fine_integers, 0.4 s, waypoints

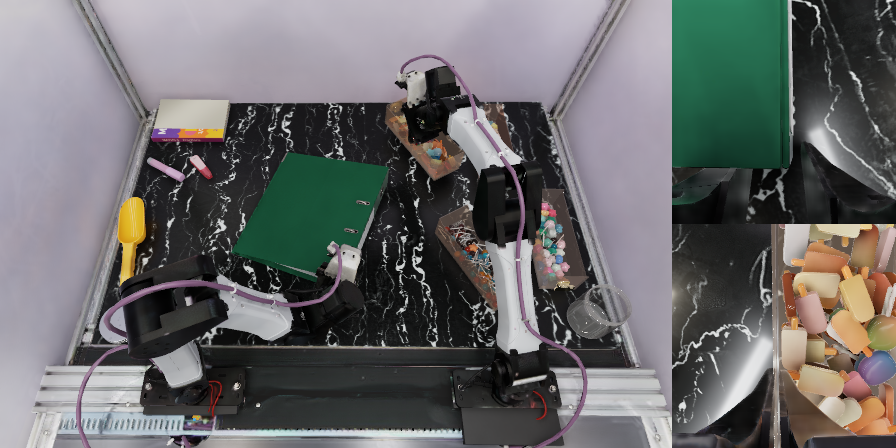R 587 -158 84, 56 33 -76, 50 -86 0, 2. L 211 17 22, 78 -28 -56, -36 -93 -3, 28. Camera -176 9 949, 51 2 -86, 1 -100 -2
58719,-15782,8373,-26880,-7257,-9972,192,21060,1688,2235,25996,-4994,13958,2837

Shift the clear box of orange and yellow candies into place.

58565,-15757,8601,-26845,-7230,-10003,0,21013,1643,2206,25987,-5018,13910,2850
